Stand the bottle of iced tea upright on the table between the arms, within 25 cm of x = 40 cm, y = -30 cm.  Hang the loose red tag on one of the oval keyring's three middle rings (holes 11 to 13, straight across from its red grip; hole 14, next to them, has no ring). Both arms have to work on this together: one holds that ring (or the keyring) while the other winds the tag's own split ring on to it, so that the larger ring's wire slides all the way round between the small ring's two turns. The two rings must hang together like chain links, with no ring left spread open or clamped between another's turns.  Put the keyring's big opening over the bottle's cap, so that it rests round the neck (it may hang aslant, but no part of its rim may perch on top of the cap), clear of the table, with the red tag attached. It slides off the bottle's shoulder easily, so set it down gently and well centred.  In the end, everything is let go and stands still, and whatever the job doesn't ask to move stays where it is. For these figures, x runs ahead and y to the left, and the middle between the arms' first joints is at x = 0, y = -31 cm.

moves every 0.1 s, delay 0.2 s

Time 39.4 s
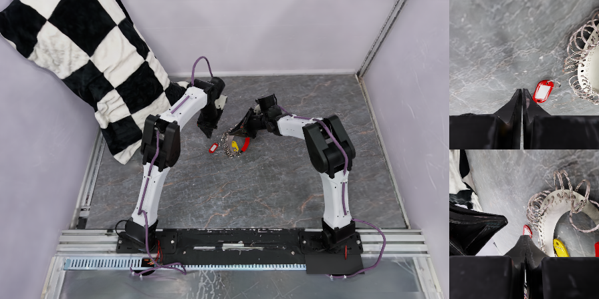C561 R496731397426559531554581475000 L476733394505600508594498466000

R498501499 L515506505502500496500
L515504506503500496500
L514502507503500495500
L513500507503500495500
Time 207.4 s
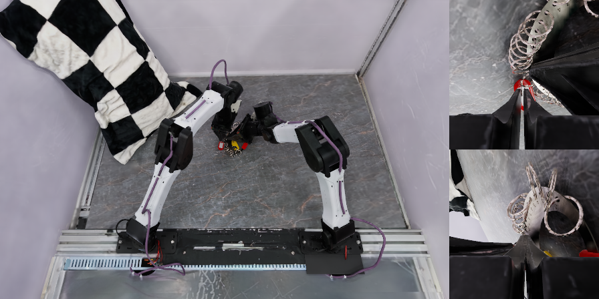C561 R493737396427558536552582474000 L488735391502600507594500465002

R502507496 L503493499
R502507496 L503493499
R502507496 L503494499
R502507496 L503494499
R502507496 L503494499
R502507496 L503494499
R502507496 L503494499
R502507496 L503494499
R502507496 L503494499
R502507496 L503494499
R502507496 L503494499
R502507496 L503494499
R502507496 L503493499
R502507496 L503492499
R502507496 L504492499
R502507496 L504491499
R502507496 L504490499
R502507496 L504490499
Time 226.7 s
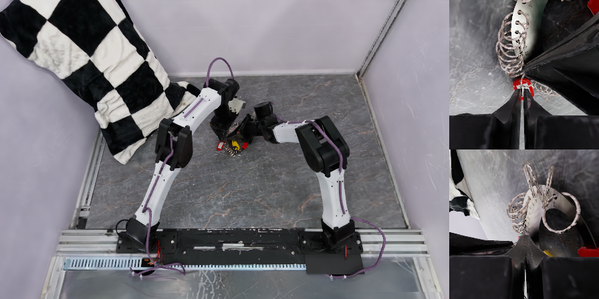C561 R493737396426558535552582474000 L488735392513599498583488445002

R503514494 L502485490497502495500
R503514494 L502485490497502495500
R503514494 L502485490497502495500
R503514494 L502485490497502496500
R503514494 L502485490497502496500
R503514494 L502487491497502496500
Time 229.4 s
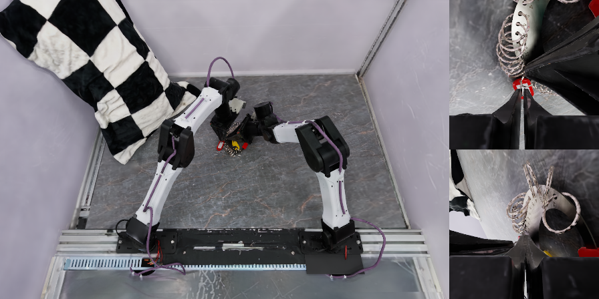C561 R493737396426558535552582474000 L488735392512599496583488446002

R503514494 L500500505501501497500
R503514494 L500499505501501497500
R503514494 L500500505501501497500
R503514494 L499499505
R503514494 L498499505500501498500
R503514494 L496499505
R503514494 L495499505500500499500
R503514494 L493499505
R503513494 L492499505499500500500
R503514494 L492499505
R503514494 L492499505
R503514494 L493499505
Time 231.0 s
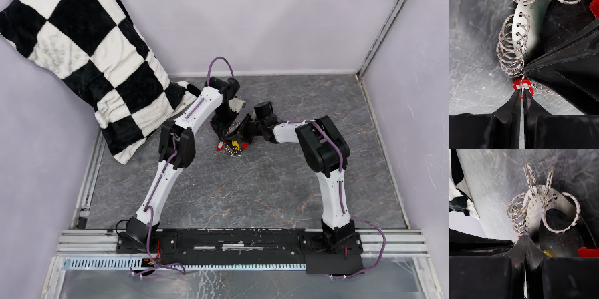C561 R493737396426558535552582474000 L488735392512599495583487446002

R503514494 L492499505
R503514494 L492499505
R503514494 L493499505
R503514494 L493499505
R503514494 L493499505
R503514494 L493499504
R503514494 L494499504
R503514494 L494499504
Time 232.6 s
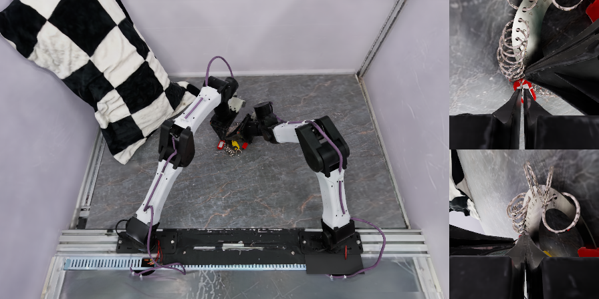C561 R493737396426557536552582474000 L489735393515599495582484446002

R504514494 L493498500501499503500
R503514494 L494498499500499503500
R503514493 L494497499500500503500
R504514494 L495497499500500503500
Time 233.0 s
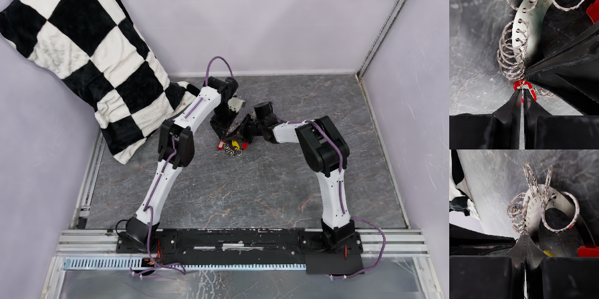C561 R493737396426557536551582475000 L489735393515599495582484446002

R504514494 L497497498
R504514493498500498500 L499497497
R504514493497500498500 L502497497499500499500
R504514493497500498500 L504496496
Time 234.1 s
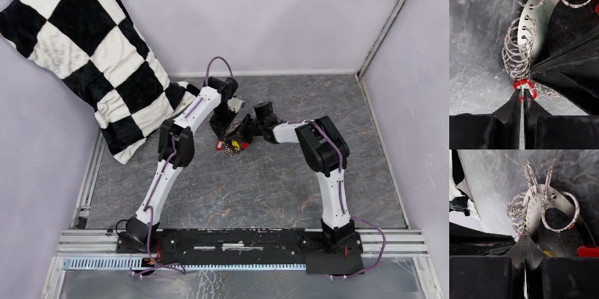C561 R493737396426557536551582475000 L487735393513599496583487446002

R504514493497500498500 L511495492497501495500
R504514493497500498500 L510496493497501495500
R504514493497500498500 L510496493497501495500
R504514493497500498500 L510496493497501495500
R504514493497500498500 L510495493497501495500
R504514493497500498500 L510496493497501495500
R504514493497500498500 L510496493497501495500
R504514493497500498500 L510496493497501496500
R504514493497500498500 L509496494497501496500
R504514493497500498500 L509496494498501496500
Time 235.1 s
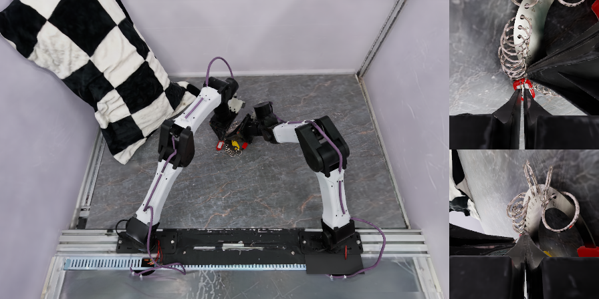C561 R493737396426557536551582475000 L488735393513599495582486445002

R504514493497500498500 L509497494498501496500
R504514493497500498500 L507501495498500497500
R504514493497500498500 L507501495498500498500
R504514493497500498500 L507501495498500498500
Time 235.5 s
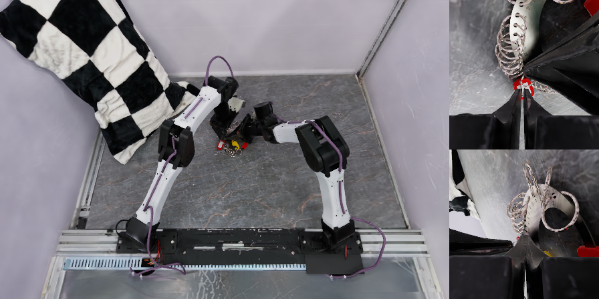C561 R493737396426557536551582475000 L488734392515599495582485445002

R504514493497500498500 L506501495498500498500
R504514493497500498500 L506501495
R504514493497500498500 L506501496
R504514493498500498500 L506501496
R504514493498500498500 L506500496
R504514493497500498500 L506500496
R504514493497500498500 L506500496
R504514493498500498500 L506500496
R504514493497500498500 L506500496
R504514493497500498500 L506500496
R504514493497500498500 L506501496499500497500
R504514493498500498500 L506501497500500497500
R504514493498500498500 L507501498502500496500
R504514494498500498500 L507500500503499495500
R504514494498500498500 L507500501504499494500
R504514494498501498500 L508501502504499494500
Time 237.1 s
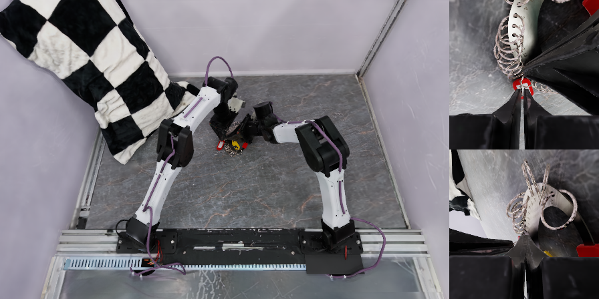C561 R493737396426557536551582475000 L488735392516599495582484445002

R504514494498501498500 L508501502504499494500
R504514494498501498500 L508501503504499495500
R504514494497501498500 L508501503504499495500
R504514494497501498500 L508500503503499496500
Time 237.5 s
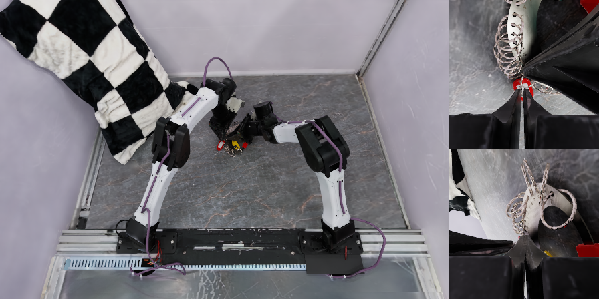C561 R493737396426557536551582475000 L488735392519598499582484444002

R504514494497501498500 L508501503502499497500
R504514494497501498500 L508501503501499497500
R504514494497501498500 L508501503501499497500
R504514494497501498500 L508500503501499497500
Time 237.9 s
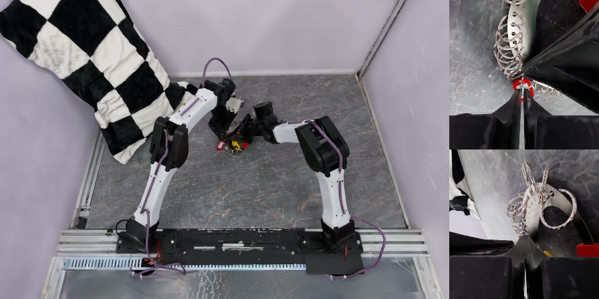C561 R493737396426557536551582475000 L488735392520598500581484444002

R504514494497501498500 L508500503501499497500
R504514494497501498500 L508500503501499497500
R504514494497501498500 L508501503501499497500
R504514494497501498500 L508500503501499497500
R504514494497501498500 L508501503501499497500
R504514494497501498500 L508500503501499497500
R504514494497501498500 L508501503501499497500
R504514494497501498500 L506500503502499497500
R504514494497501498500 L503500504503499497500
R504514494497501498500 L500500505503499496500
R504514494497501498500 L497500505504499496500
R504514494497501498500 L497500505503499497500
R504514494497501498500 L494500506504499498500
R504514494497501498500 L492500507505499500500
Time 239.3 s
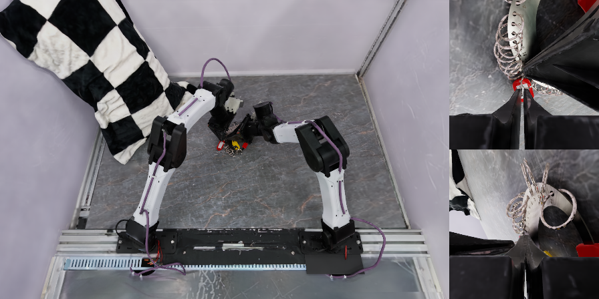C561 R493737396426557536551582475000 L488735392523597501581482445002

R504514494497501498500 L491500507505499500500
R504514494497501498500 L492501507507499499500
R504514494497501498500 L492502508509498498500
R504514494497501498500 L493502509511498497500
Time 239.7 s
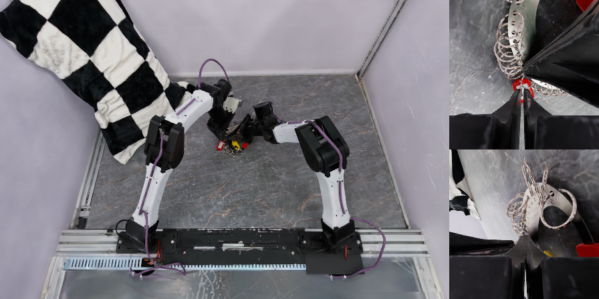C561 R493737396426557536551582475000 L488735392526596503581480445002

R504514494497501498500 L494503510511497497500
R504514494497501498500 L494503510509497499500
R504514494497501498500 L494503511507497500500
R504514494497501498500 L494503511505497502500
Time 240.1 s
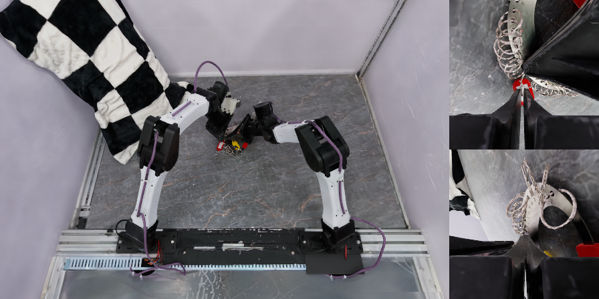C561 R493737396426557536551582475000 L488735392531595510580479444002

R504514494497501498500 L494503510504497502500
R504514494497501498500 L494503510504497502500
R504514494497501498500 L494503510504497502500
R504514494497501498500 L494503510504497502500
R504514494497501498500 L494503509504498502500
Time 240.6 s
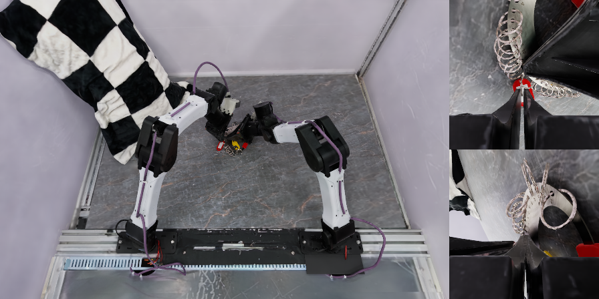C561 R493737396426557536551582475000 L488735392532594511580479444002

R504514494497501498500 L494502508503498503500
R504514494497501498500 L492502507503498504500
R504514494497501498500 L493502507502498504500
R504514494497501498500 L493502507502498504500
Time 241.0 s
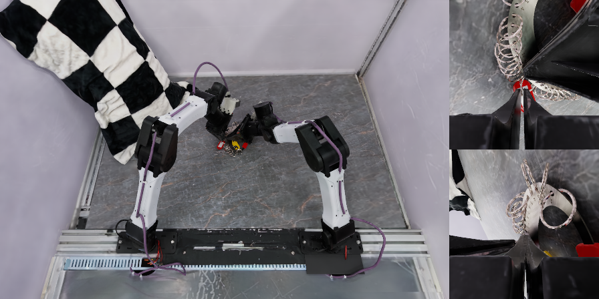C561 R493737396426557536551582475000 L488735392534593513580479444002

R504514494497501498500 L493502507502499504500
R504514494497501498500 L493502506503499504500
R504514494497501498500 L493502506503499504500
R504514494497501498500 L493502506502499503500
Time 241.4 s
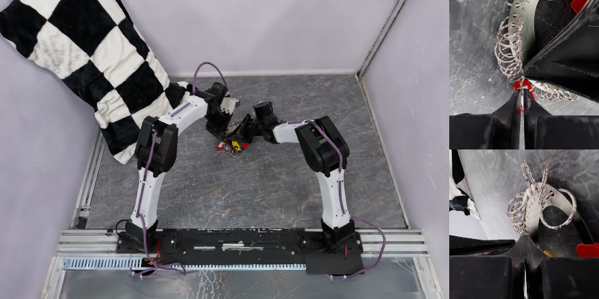C561 R493737396426557536551582475000 L488735392533593513580479445002

R504514494497501498500 L494502506502500503500
R504514494497501498500 L494502506502500503500
R504514494497501498500 L495501505502500503500
R504514493497501498500 L497501504
R504514493497501498500 L497501503
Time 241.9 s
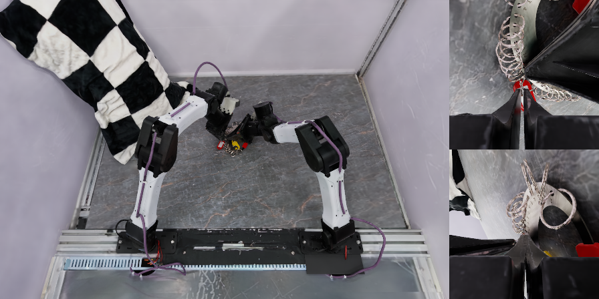C561 R493737396426557536551582475000 L488735393532594514581480445002

R504514493497501498500 L498501502
R504514492496500498500 L499502501
R504513493496500498500
R504513493496500498500
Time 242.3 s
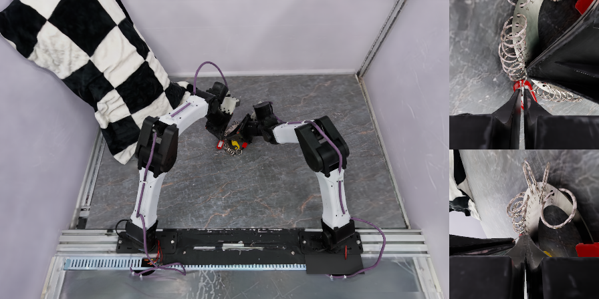C561 R493737397426556537551583476000 L488735393530594515581483444002

R504513493496500498500
R504513493496500498500
R504513493496500498500 L501501499
R504513493496500498500 L503502498
R504513493496500498500 L505502496
R504513493496500498500 L506502495
R504513493496500498500 L508502494
R504513493496500498500 L509502493
R504513493496500498500 L508502493
R504513493496500498500 L507502494
R504513493496500498500 L507502494
R504513493496500498500 L507502495
R504513493496500498500 L507502495
R504513493496500498500 L507502495
R504513493496500498500 L506502495
R504513493496500498500 L506502495
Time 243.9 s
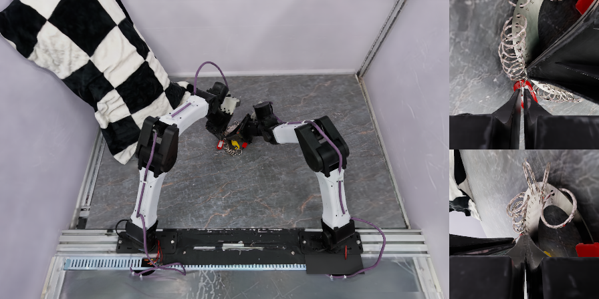C561 R493737397426556537551583476000 L488735393530594515581483444002

R504513493496500498500 L506502495
R504513493496500498500 L506502495
R504513493496500498500 L505502495
R504513493496500498500 L505502495
R504513493496500498500 L506502495
R504513493496500498500 L505502495
R504513493496500498500 L505502495
R504513493496500498500 L505502495
R504513493496500498500 L505502495
R504513493496500498500 L506502495
R504513493496500498500 L507501494
R504513493496500498500 L508501493
R504513493496500498500 L509500493
R504513493496500498500 L509500493
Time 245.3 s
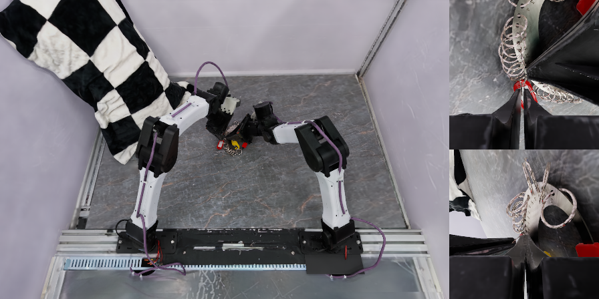C561 R493737397426556537551583476000 L488735393529594516582484445002

R504513493496500498500 L509500493
R504513493496500498500 L509500493
R504513493496500498500 L509500493
R504513493496500498500 L509500493
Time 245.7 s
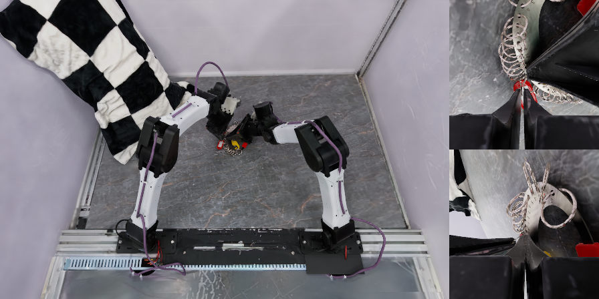C561 R493737397426556537551583476000 L488735393528595516582485445002

R504513493496500498500 L509500493499501497500
R504513493496500498500 L509500493499501497500
R504513493496500498500 L509500493499501497500
R504513493496500498500 L509500493499501497500
R504513493496500498500 L509500493
R504513493496500498500 L509500493
R504513493496500498500 L509500493
R504513493496500498500 L509500493499501497500
R506511493496500498500 L509500493499501497500
R507510493496500498500 L509500493499501497500
R510509492496500498500 L509500493499501497500
R512509492496500498500 L509500493499501497500
R515509491496500498500 L509500493
R518509490496500497500 L509500493499501497500
R518509489495500497500 L509500493499501497500
R519509488495499497500 L509500493
R517509488495499497500 L508500493
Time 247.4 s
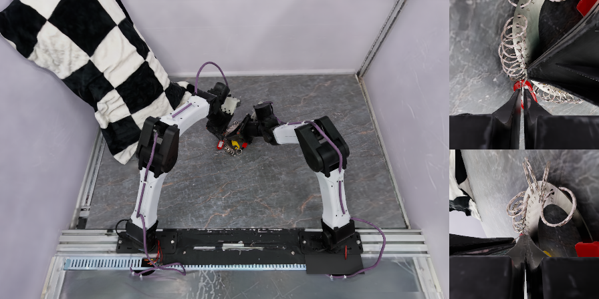C561 R493737396426555538550583477000 L488735393528595516582485445002

R515509489495499497500 L506500493
R513509489495499497500 L504500492
R513509489495499497500 L504500492
R513509489495499497500 L503501492
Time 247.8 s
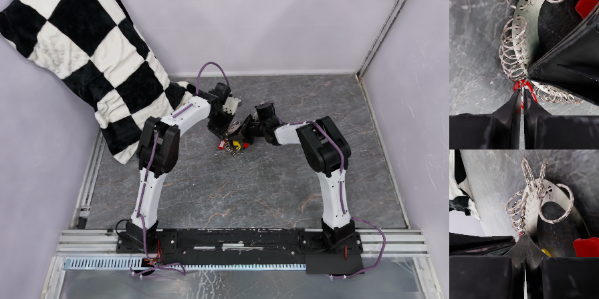C561 R494737396426555538550583477000 L489735393529594517582485444002

R513509489495499497500 L503500493497500499500
R513509489495499497500 L503500492497501499500
R513509489495499497500 L503500492497501499500
R513509489495499497500 L503500492497501499500
R512509489495499497500 L503500493497501499500
R512509489495499497500 L503500493
R512509490495499497500 L503500493
R512509490495499497500 L503501493
R512509490495499497500 L503500493
R512509490495499497500 L502500493
R512509489495499497500 L502500494
R512509490495499497500 L502500494
R512509490495499497500 L502500494
R512509490495499497500 L501501494
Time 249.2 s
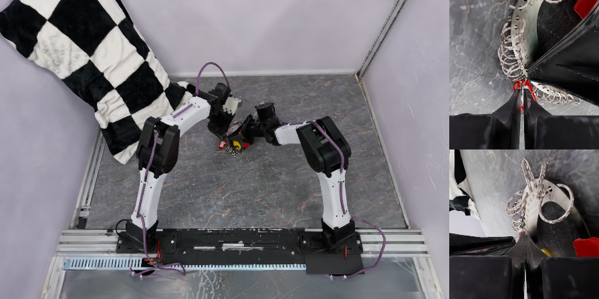C561 R494737396426555538550583477000 L489735393530594517582484444002

R512509490495499497500 L500501496
R512509490495499497500 L499500497
R512509490495499497500 L500500497
R512509490495499497500 L500500497
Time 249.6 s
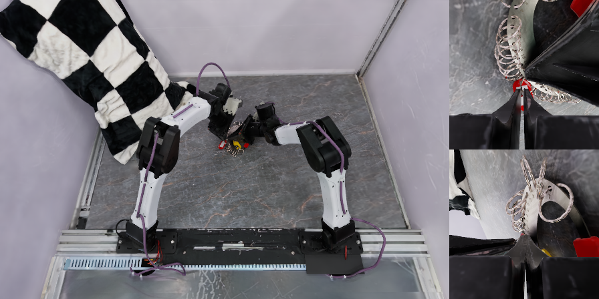C561 R494737396426555537551583477000 L490735392530594516581483444002

R512509490495499497500 L499500497
R512509490495500497500 L499500497
R512509490495500497500 L499500498
R512509491495500497500 L499500498
R512509492495500497500
R512509492495500497500
R511509492495500497500
R511509492495500497500
R511509492495500497500
R511509492495500497500
R511509492495500497500
R511509492495500497500
R511509492495500497500
R510510493495500497500
R508511493495500497500
R506512494495500497500 L501500499
R504513494495500497500 L502500499
R505513495495501497500 L504500498
R506512496495501497500 L505500497
R506512496495501497500 L505500497
R506513496495501497500 L505500497
R506513496495501497500 L505500497
R506513496495501497500 L505500497
R506512496495501497500 L504500497
R506512496495501497500 L504500497
R506512496495501497500 L504500497
R506513496495501497500 L504500497
R506512496495501497500 L504500497
R506512496495501497500 L504500497
R506513496495501497500 L504500496
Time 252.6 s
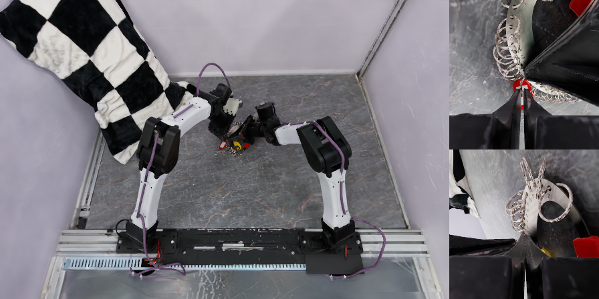C561 R495737395425555537551583477000 L490735392530594516581483444002

R506513496495501497500 L504500497
R507513496495501497500 L504500497
R506513496495501497500 L504501496497500501500
R506513496495501497500 L504501496494501503500
R506512496495501497500 L504501496491502506500
R507513497495501497500 L503501497489503507500
R507512497495501497500 L501502495487503508500
R507513497495501497500 L500502494487504508500
R507512497496501497500 L500502493487504508500
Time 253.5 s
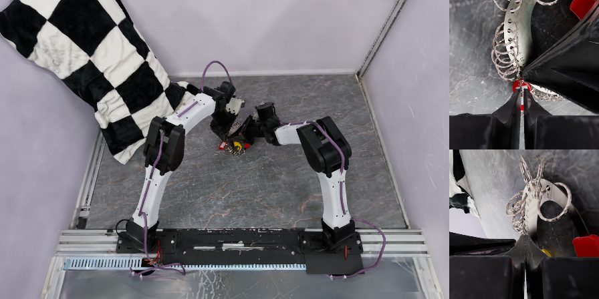C561 R495737395425555537551583477000 L491735392525597508582484445002

R507512497496501497500 L499502493488504508500
R507512497496501497500 L499502492492504505500
R507512497496501497500 L499501492495503503500
R507513497496501497500 L499501492497503501500
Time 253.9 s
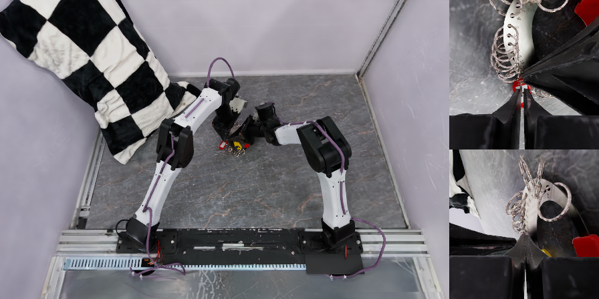C561 R495737395425555537551583477000 L491735392517598496583483446002

R507513497495501497500 L499501494497503501500
R507513497496501497500 L499501494498503501500
R507512497496501497500 L499501495498502501500
R507512498496502497500 L500502496
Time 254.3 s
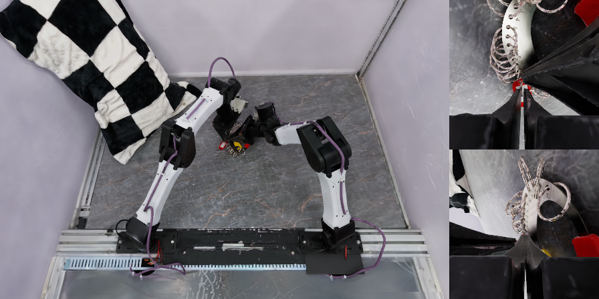C561 R495737395425555536551583477000 L491735392516599495582484445002

R507513498496502497500 L500502496
R507512499496502497500 L500502497
R507512499496502497500 L500502497
R507512499496502497500 L500502497
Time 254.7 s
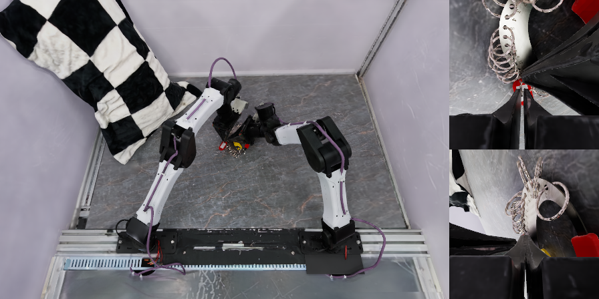C561 R494737395425555535550583477000 L491735391516599494581484444002

R507512500497502497500 L500502498
R507512500497502497500 L500502498
R507512500497502497500 L500501499
R507512500497502497500 L500501499
R507512500497502496500
R507512500497502496500
R507512500497503496500
R507512501497503496500 L501501498
R507512501497503496500 L502501496
R507512501497502496500 L503501495
R508512501497503496500 L504501494
R508512502498503496500 L505500496
R508512503498503496500 L505500497
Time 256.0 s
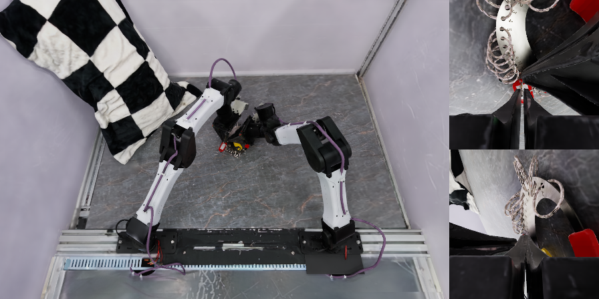C561 R494737394424556534550583477000 L491736390515599493581484444002

R508512503498504496500 L505500498
R508512503498504496500 L505500498
R508512503498504496500 L505500498
R508512503498504496500 L505500498
R508512503498504496500 L505500498
R508512503498504496500 L505500498
R508512503498504496500 L505500498
R508512503498504496500 L505500498
R508512503498504496500 L505500498
R508512503498504496500 L505500498
R508512503498504496500 L505500498
R507512505498504496500 L506500497
R506513506498504496500 L507500496
R504513507498504496500 L508500496503499497500
R503513509498504496500 L508500495505499496500
R503513509499504496500 L508498497509498493500
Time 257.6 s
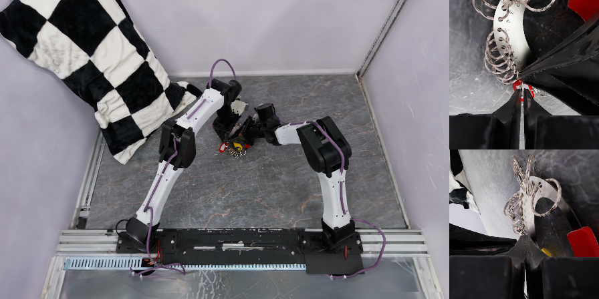C561 R494737394424556533550583476000 L491736390515599493581484444002

R505514509499504496500 L509499498511497491500
R506514509500505495500 L511499501513497489500
R507514510500505495500 L512499503514497488500
R507514510500506495500 L512499505514497488500
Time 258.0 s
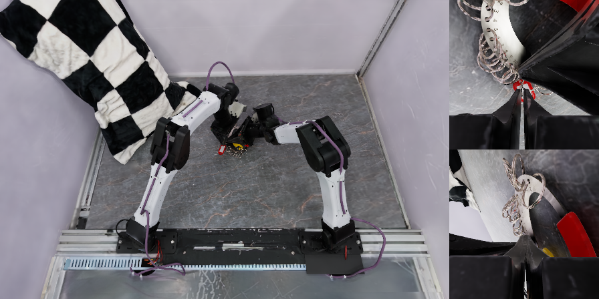C561 R493737393423556531550583476000 L490735388518598500582485444002

R507513510500506495500 L512499505514497488500
R507514510500506495500 L512499505514497487500
R507514510500506495500 L512499506514496487500
R508514510500506495500 L512499506514496487500
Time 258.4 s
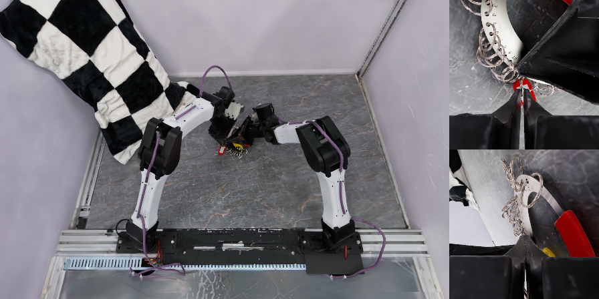C561 R493737393423556531550583475000 L489735387525596512582485444002

R508513510500506495500 L512499506514496487500
R508514510500506495500 L512499506514497486500
R507514510500506495500 L512499506514497486500
R507514510500506495500 L512499506513497487500
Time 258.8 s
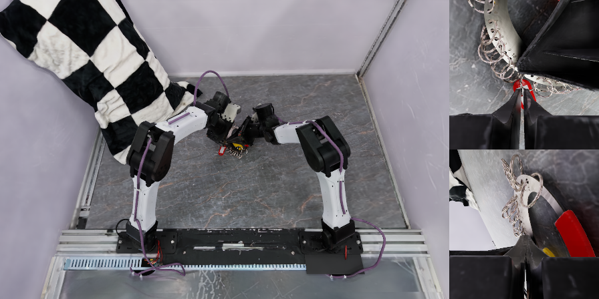C561 R493737393423556531550583475000 L489735386532591524582486444002

R507514510500506495500 L511499506512497487500
R508514510500506495500 L511499506509498490500
R508514510500506495500 L511500506506498492500
R508514510500506495500 L511500506503499493500
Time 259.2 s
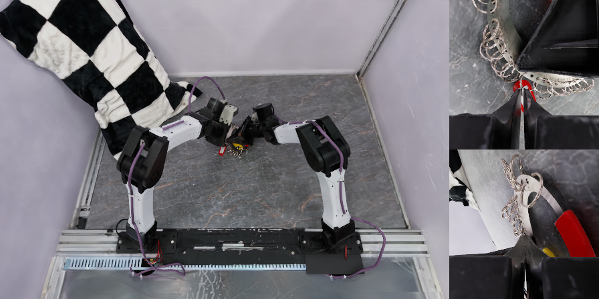C561 R493737393423556531550583475000 L489735386538585535582486444002

R507514510500506495500 L511500505503499494500
R507514510500506495500 L511500505503499494500
R508514510500506495500 L510500505503500494500
R508514510500506495500 L510500505503500494500
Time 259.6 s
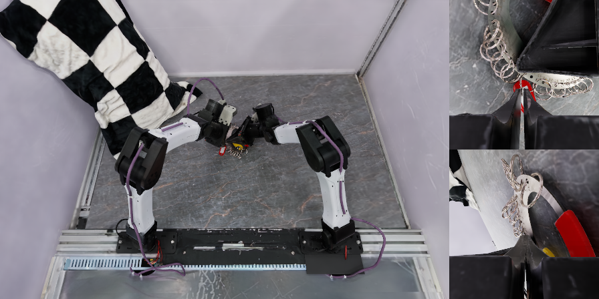C561 R493737393423556531550583475000 L489735386539584537582486445002

R507514510500506495500 L510500505503500494500
R507514510500506495500 L510500505503500495500
R507513510500506495500 L510500505503500495500
R508514510500506495500 L510500505502500495500
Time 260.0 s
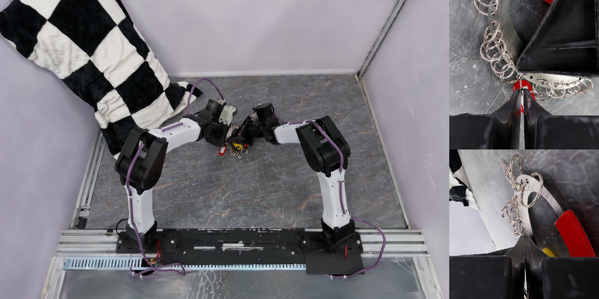C561 R493737393423556531550583475000 L489735386539584537582486445002

R508514510500506495500 L510500505503500495500
R507513510500506495500 L510500505503500495500
R507514510500506495500 L510500505503500495500
R508513510500506495500 L510500504500501496500
R508514510500506495500 L510500504498501498500
R507514510500506495500 L510500503495502500500
R507514510500506495500 L510500502493502502500
R508514510500506495500 L510501501492503503500
R507514510500506495500 L509501500491503503500
R507514510500506495500 L509501499491504503500
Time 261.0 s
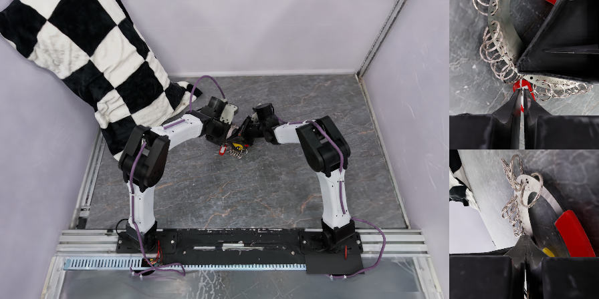C561 R493737393423556531550583475000 L490735387536588532583485446002

R508514510500506495500 L509501498490504504500
R508513510500506495500 L509501497491505503500
R508514510500506495500 L508501497492504503500
R507514510500506495500 L508500497495504501500
